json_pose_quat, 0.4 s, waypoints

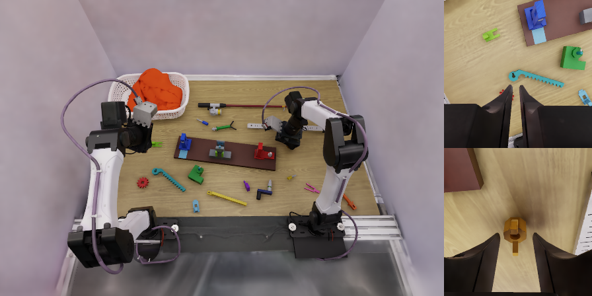R 354 -264 25, 2 12 -99, 97 -23 -1, 42. L 250 293 211, 59 -25 -77, -40 -92 0, 10. Camera -183 49 938, 49 -1 -87, -1 -100 1
{"right": {"position": [0.354, -0.264, 0.025], "rotation": [0.042, -0.782, -0.620, -0.047], "gripper": 0.042}, "left": {"position": [0.250, 0.293, 0.211], "rotation": [0.069, 0.920, -0.189, 0.335], "gripper": 0.010}}

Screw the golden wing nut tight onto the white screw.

{"right": {"rotation": [0.040, -0.780, -0.622, -0.051], "gripper": 0.000}, "left": {"rotation": [0.070, 0.921, -0.188, 0.334]}}
